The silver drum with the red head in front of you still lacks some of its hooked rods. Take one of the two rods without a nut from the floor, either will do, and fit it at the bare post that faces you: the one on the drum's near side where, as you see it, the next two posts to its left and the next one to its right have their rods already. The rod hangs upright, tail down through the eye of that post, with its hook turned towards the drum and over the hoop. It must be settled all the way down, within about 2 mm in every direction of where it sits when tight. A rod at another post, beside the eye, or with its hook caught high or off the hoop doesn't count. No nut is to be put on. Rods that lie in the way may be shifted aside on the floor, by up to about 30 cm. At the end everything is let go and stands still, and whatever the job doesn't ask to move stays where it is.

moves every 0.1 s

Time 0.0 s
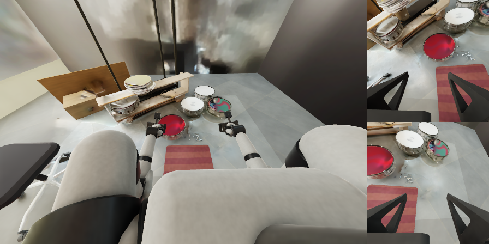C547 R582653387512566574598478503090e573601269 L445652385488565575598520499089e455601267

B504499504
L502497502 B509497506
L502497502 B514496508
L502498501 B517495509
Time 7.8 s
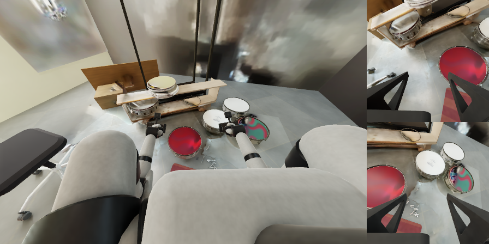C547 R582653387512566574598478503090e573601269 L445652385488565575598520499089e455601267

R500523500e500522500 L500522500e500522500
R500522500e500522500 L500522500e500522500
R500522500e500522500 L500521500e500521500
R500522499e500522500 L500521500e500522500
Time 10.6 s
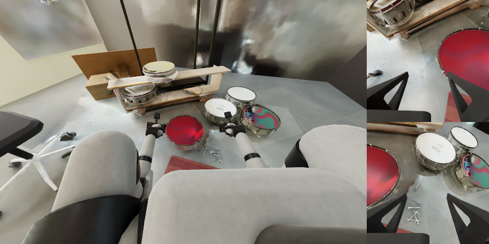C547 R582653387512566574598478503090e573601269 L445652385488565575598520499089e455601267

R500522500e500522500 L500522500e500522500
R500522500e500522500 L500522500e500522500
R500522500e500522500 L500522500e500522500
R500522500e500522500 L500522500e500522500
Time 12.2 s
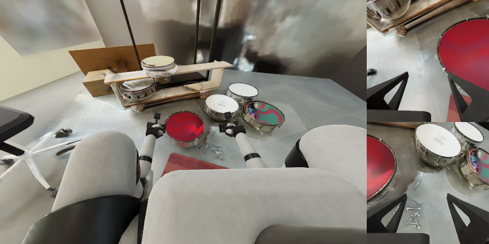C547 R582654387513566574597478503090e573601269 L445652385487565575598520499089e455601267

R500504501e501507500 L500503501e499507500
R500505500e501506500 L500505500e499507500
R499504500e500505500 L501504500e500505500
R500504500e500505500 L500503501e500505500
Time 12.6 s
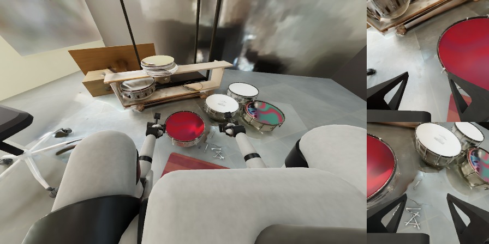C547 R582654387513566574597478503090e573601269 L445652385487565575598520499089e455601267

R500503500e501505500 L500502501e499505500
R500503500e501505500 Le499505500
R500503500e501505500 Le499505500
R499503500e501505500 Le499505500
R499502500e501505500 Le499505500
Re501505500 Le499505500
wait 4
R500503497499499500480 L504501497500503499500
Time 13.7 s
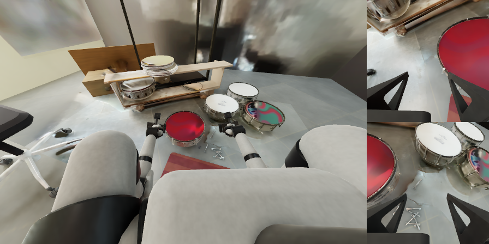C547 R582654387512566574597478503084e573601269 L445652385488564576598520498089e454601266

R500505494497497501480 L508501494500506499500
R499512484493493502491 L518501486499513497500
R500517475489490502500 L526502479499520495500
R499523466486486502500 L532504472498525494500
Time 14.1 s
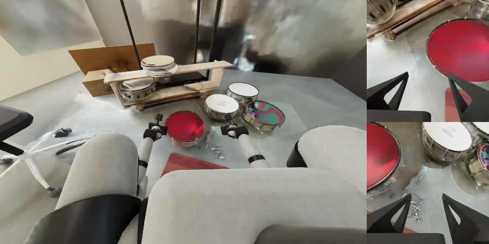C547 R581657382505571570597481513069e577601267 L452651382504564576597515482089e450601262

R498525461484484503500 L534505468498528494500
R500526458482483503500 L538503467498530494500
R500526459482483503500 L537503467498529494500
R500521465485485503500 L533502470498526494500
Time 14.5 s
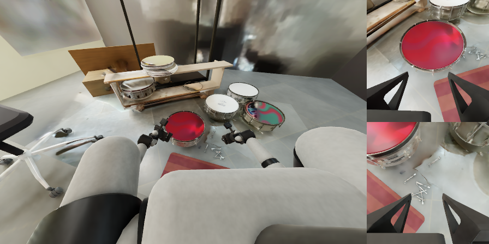C547 R579669365485586548591493542069e589596262 L468652369543563564581505441089e438597254

R502516472488488502500 L529502473498523495500
R504511482492492501500 L520501481499516497500
R503508487494495500500 L513501488499510498500
R500503495497498500500 L507501494499505498500
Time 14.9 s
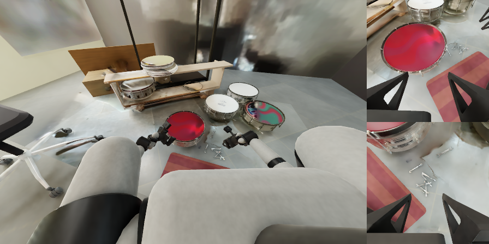C547 R580673359479590537586499551069e594592263 L475652363558562554568501426089e434595253

L505502496
L502501498
R501502498 L502501498
R501502498 L502501498
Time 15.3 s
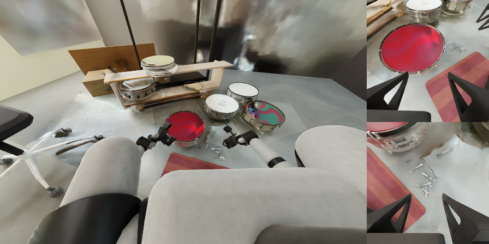C547 R580672359479590537586499551069e594592263 L476652362559561553567500426089e434595253

R500501498 L502501499
R500501498
hold
hold
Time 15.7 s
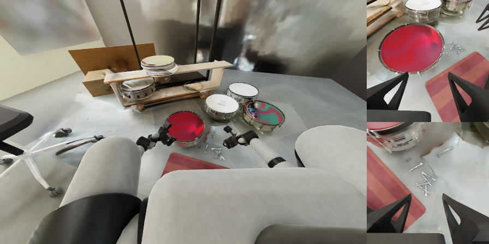C547 R580673358479591537586499551069e594592263 L476652362559561553566500425089e434595253

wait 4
R500508500e500508500 L500508500e500508499
R500516500e500515500 L500515500e500515499
R501520501e502521499 L500520500e499521499
R499521502e502525499 L501522500e498525499
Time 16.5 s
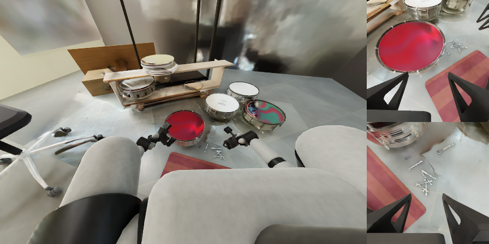C547 R581674357479591535586500551069e594592263 L476653362559562552566500425089e434595253

R499522502e501525499 L500523500e499525499
R499521502e501523499 L499523500e500523499
R500521501e500522499 L499522500e500522499
R501520501e502523499 L499521500e499523499
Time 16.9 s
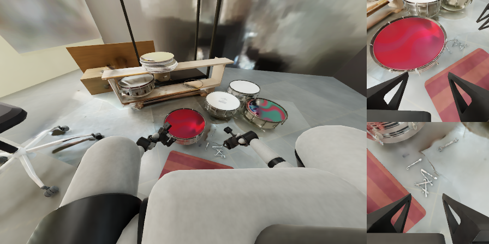C547 R581674357479591535586500551069e594592263 L476653362559562552566500425089e434595253

R499521502e503525499 L500522501e498526499
R499522503e501525499 L500523501e499525499
R501523501e500523499 L498523500e499523499
R501521501e502523499 L498522500e498523499
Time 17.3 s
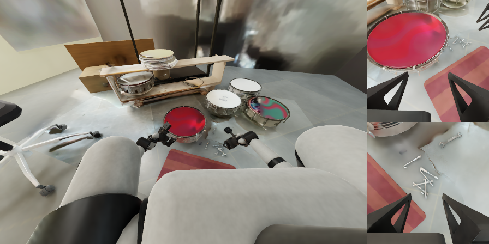C547 R581674357479591535586500551069e594592263 L476653362559562552566500425089e434595253

R499521502e503525499 L499522501e498525499
R499521503e501525499 L499523501e499525499
R502521502e500523499 L499523500e500523499
R502520502e500522499 L499522500e500522499
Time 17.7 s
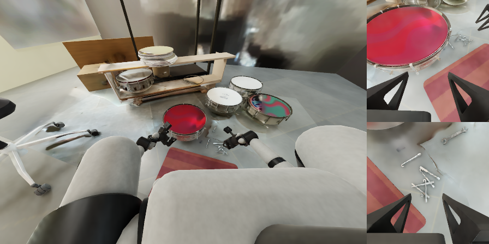C547 R580674357479591535586500551069e594592263 L476653362559562552566500425089e434595253

R501520502e502522499 L499521501e499522499
R500521503e502525499 L499522501e498525499
R500521503e501525499 L500523500e499525499
R501520503e501523499 L499522500e500523499
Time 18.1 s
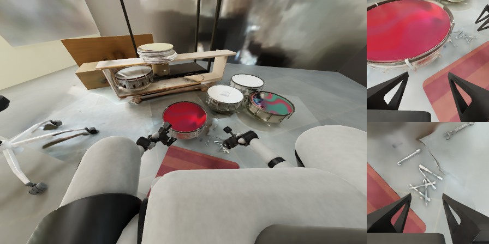C547 R580673357478591535586500551069e594592263 L476653362559562552566500425089e434594253

R501520502e501522499 L499522500e500522499
R501514502e502516499 L499515501e499516499
R501509503e502513499 L499510501e498513499
R501504502e502508499 L499506501e498509499
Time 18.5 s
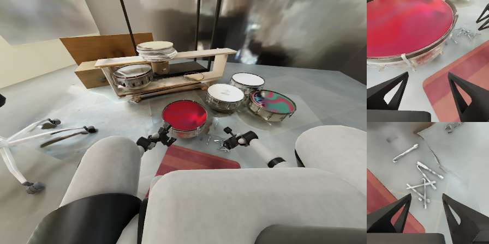C547 R580674357479591535586500551069e594592263 L476653362559562552566500425089e434595253

R500503503e503507499 L500504501e498508499
R499503503e501507499 L499505501e499507499
R502503502e501505499 L499504500e499505499
R502503502e501505499 L499504500e499505499
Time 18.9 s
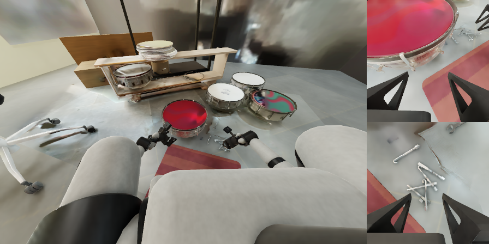C547 R580673357478591535586501551069e594592263 L476653362559562552566500425089e434595253

R501503502e501506499 L499504501e499506499
R502503502e502506499 L499504501e499506499
R501503502e502507499 L499505501e498507499
R501503503e502507499 L500504501e498508499
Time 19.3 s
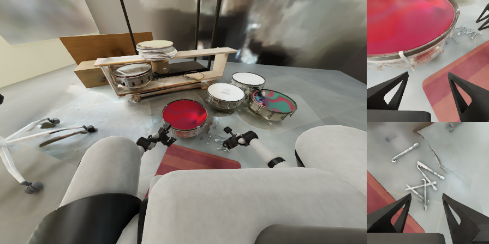C547 R580674357479591535586500551069e594592263 L476653362559562552566500425089e434595253

R501504503e501507499 L500506500e499508499
R502504502e501505499 L499505500e499505499
R502503502e501505499 L499504500e499505499
R502503502e501505499 L500503501e499505499
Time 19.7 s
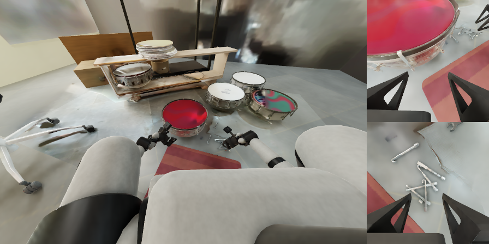C547 R580673357478591535586501551069e594592263 L476653362559562552566500425089e434595253

R502504502e502506499 L500503501e499506499
R501504502e502506499 L498505501e498507499
R500503503e502507499 L499505501e498508499
R500503503e501507499 L499506500e499507499
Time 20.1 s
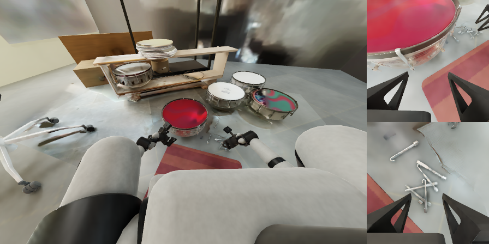C547 R580674357478591535586501551069e594592263 L476653362559562552566500425089e434595253

R502501502e500504499 L499503500e499504499
R501500502e500502499 Le499502499
R501500503e501502500 Le499502499
R501499503e501502500 Le499502499
R501500502e500502499 Le499502499
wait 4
R499506499501499500460
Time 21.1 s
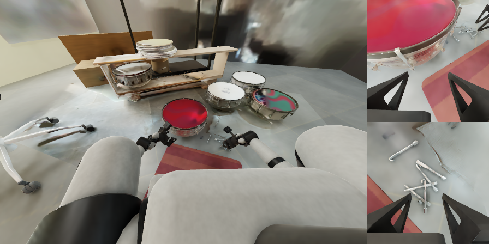C547 R580673358478591536586500551062e594592263 L476653362559562552566500425089e434595253

R498510497501499500460
R498511496500500500460
R499514494499500500481
R498512496
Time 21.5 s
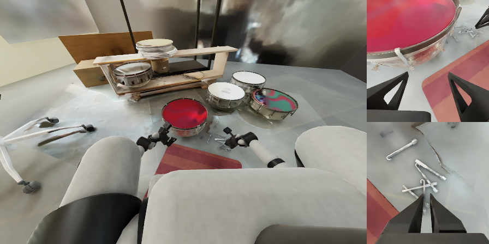C547 R580675358479590537585499552014e594593263 L476653362559562552566500425089e434595253

R498512497
R497513497
R496513497
R496512498
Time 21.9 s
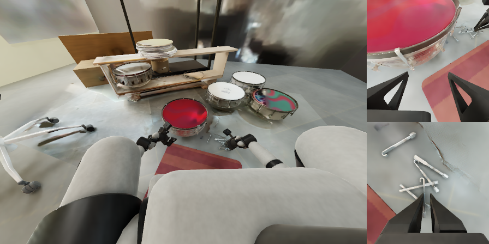C547 R580679357479590537586499552014e592593263 L476653362559562552566500425089e434595253

R496508499
R497506497
R497505496
R496505496
R496505496
R497505496
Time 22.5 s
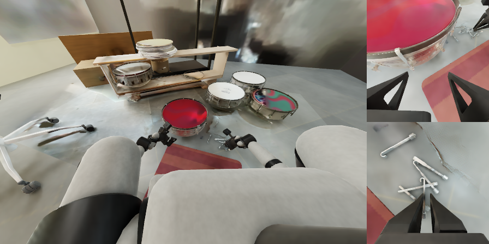C547 R580679358479590538586498552014e592593263 L476653362559562552566500425089e434595253

R497505497
R498504497
R500502499
hold
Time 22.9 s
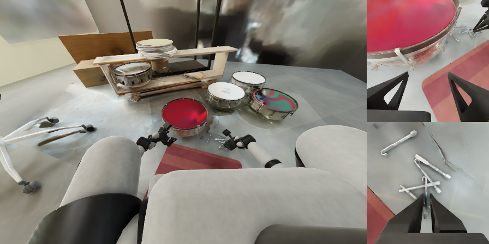C547 R580680357479591537585499552014e592594263 L476653362559562552566500425089e434595253

hold
hold
R500501501500500500485
R500501501500500500485
hold
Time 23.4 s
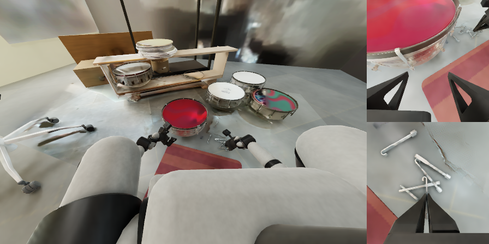C547 R580680357479591537585499552004e592594263 L476653362559562552566500425089e434595253

hold
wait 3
R502494498
R504487497
R516489490
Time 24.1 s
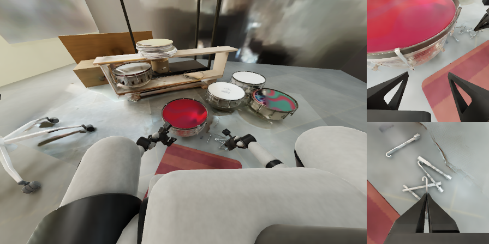C547 R579678356478590537585499552004e593593262 L476653362559562552566500425089e434595253

R528496485
R526501483
R516502486
R513500492
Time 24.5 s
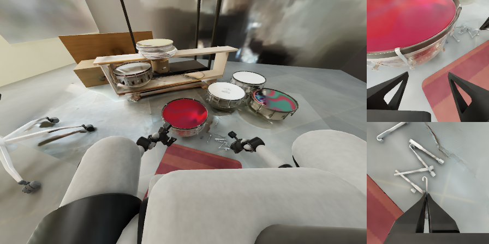C547 R588678351479591536586499552004e597592257 L476653362559562552566500425089e434595253

R515499493
R512499494
R508499496
R505501499
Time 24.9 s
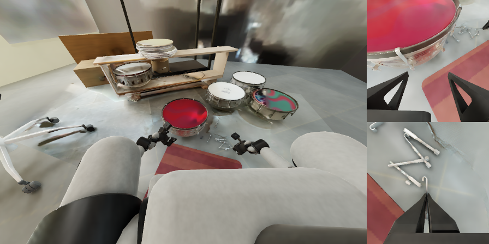C547 R592679348479591536585499552004e599591255 L476653362559562552566500425089e434595253

R503503500
R503505500
R503507499
R502507500
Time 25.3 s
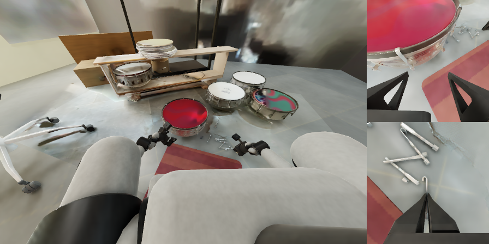C547 R594681347479591537586499552004e599591255 L476653362559562552566500425089e434595253

R500504501
R501502500
hold
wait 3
R500501500500500500514
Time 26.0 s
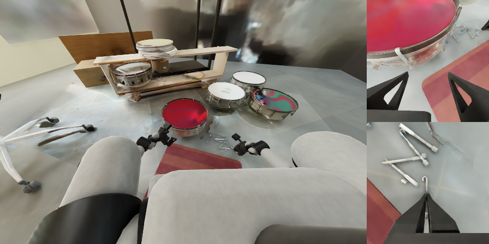C547 R594681348479590537585499552005e599591255 L476653362559562552566500425089e434595253

R500501500500500500514
R500501500500500500511
hold
hold
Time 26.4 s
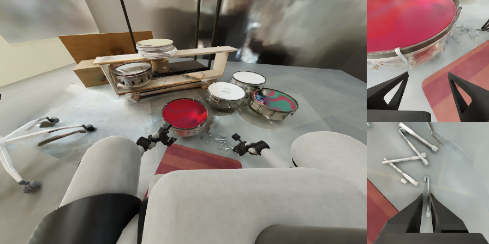C547 R594681348479591537585499552016e599591255 L476653362559562552566500425089e434595253

hold
R500498500
R500496500
R499490499
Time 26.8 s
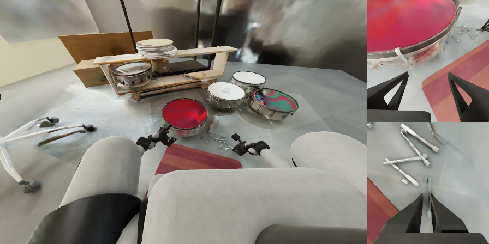C547 R594681348479590537585499552016e598591255 L476653362559562552566500425089e434595253

R499484500500499500500
R494485503501488500500
R485491504500478500500
R479495506500472499500
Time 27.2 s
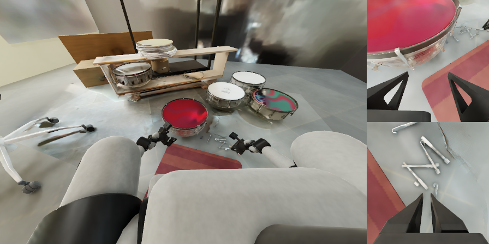C547 R588677348471590533576501565016e602588256 L476653362559562552566500425089e434595253

R481496509501472499500
R483497509501472498500
R481497508500472499500
R480497509500472500500
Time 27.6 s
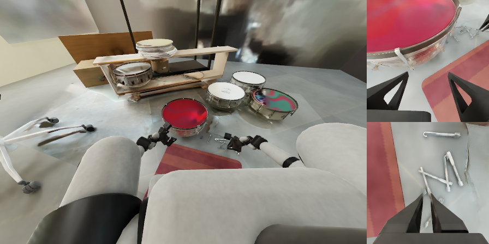C547 R580676350461591516539500592016e602583265 L476653362559562552566500425089e434595253

R477497511501472500500
R481502509501479500500
R486507507501486501500
R493511503500494500500
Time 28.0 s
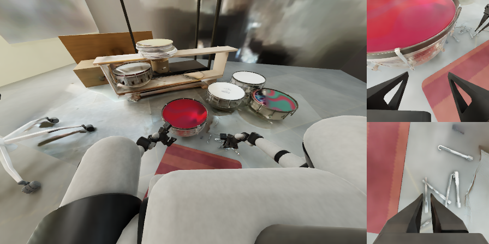C547 R574678352458591507513499599016e598583272 L476653362559562552566500425089e434595253

R496512501
R497510502
R499508502
R500505503
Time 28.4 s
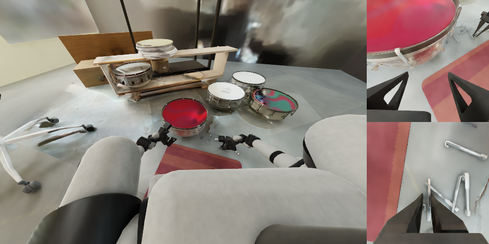C547 R572682351458591504512501599016e595585274 L476653362559562552566500425089e434595253

R501502505
R502500506
R502500505
R502500505
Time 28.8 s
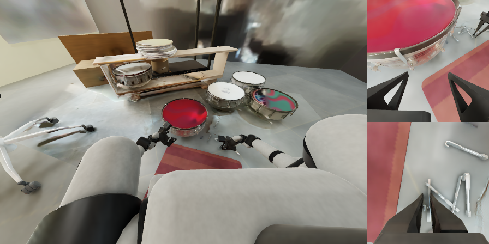C547 R572682351458591504511501599016e594585275 L476653362559562552566500425089e434595253

R502500505
R502500505
R502500505
R502500505
R502500505
R502500505
R502500505
R502500505
R502500505
R502500505
R502499507
R502499508
R502499508
R502499507
R500500500500500500500
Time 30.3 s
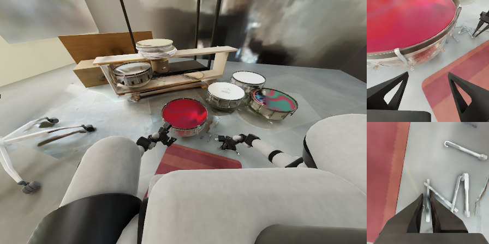C547 R572682352458591504511501599016e594585275 L476653362559562552566500425089e434595253

hold
hold
hold
R501500501500501500484
R501500501500500500484
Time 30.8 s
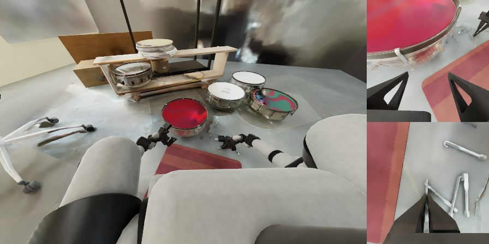C547 R572682352458591504511501599004e594585275 L476653362559562552566500425089e434595253

R501501501500500500495
hold
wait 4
R497496497
R494491494
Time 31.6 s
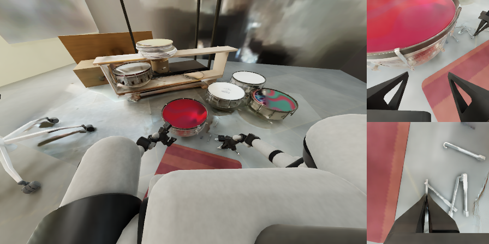C547 R571681352458591504511501599004e595585274 L476653362559562552566500425089e434595253

R489486488
R490487480
R492482478
R496476479
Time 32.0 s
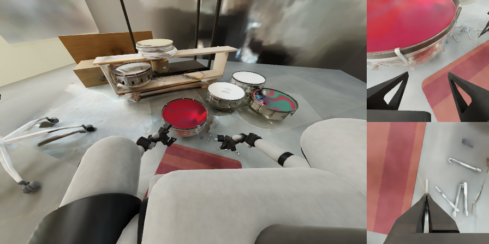C547 R567674346457590503511502599004e602582268 L476653362559562552566500425089e434595253

R500484488
R502497495
R501504497
R499504497
R499504497
R499504497
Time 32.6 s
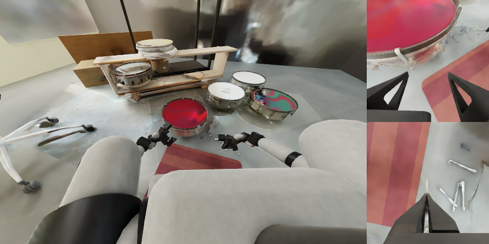C547 R567669344458591504510501599004e606578265 L476653362559562552566500425089e434595253

R499503498
R499502499
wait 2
R497499500501498498497
R494497501501496496497
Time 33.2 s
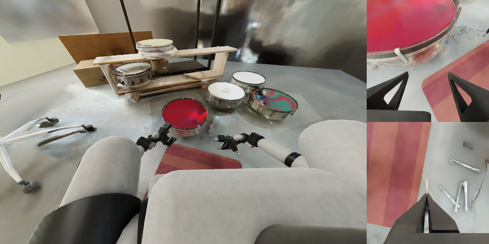C547 R566670343459591503510502599004e606578266 L476653362559562552566500425089e434595253

R487491504502490491497
R484485510504485487497
R476478513505480485497
R474477514505479483497
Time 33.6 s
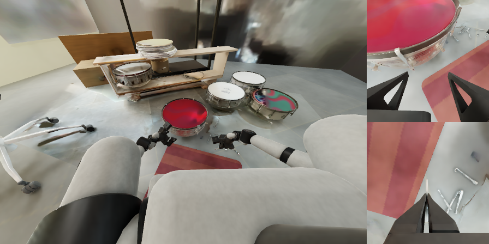C547 R561666343478598499488498599004e605575270 L476653362559562552566500425089e434595253

R469476514505478482497
R470476515506478482497
R471476514508478483497
R471477513510478483497
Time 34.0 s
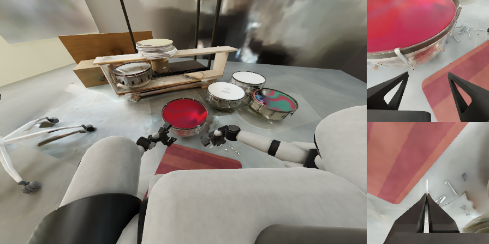C547 R550659346504600504457498590004e600573278 L476653362559562552566500425089e434595253

R471479511511478484497
R470479511511479485497
R471480510513479486497
R471481509514478486497
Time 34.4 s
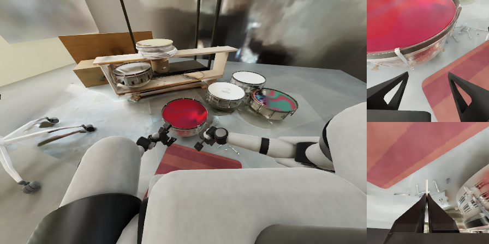C547 R539653348521595524431497573004e595571284 L476653362559562552566500425089e434595253

R471483507515478487497
R470483509515478487497
R470484511516478488497
R469485512518479489497
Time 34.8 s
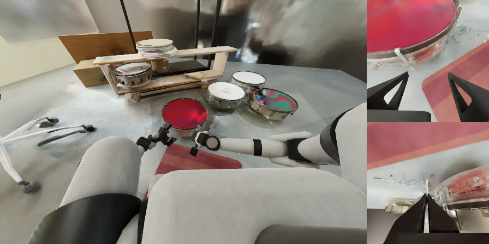C547 R528647350524584548414496550004e591570287 L476653362559562552566500425089e434595253

R469487514520480490497
R466489515520480492497
R464489518521480493497
R463488519522481494497
